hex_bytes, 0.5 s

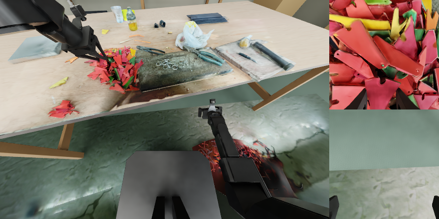R 306 569 343, 10 54 83, 99 -17 -1, 99. L -252 210 362, 20 89 40, 98 -17 -9, 29. Base. Camera 280, 0 86 50, 100 0 0

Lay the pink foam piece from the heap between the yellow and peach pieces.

8008008008008008000097F08527C97DC80F839C3B800800800
